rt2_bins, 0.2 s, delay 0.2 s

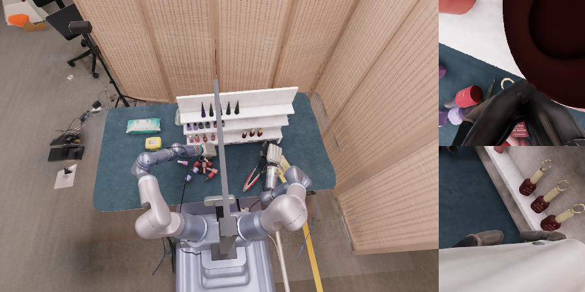R 439 -247 110, 62 60 -51, 78 -41 46, 22, tips -11 94 114, -30 116 140, -36 77 107, -45 70 82, -59 66 70. L 429 79 16, -19 21 -96, 36 -89 -27, 23, tips -1 92 114, 17 115 144, 21 79 91, 37 76 80, 50 77 62. Camera -143 14 1289, 46 -1 -89, -4 -100 0

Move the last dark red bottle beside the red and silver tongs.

0 128 128 128 128 128 128 183 128 128 128 128 128 128 128 128 128 128 128 128 128 128 128 126 128 128 127 128 127 255 127 129 125 128 124 126 128 128 128 128 128 128 128 128 128
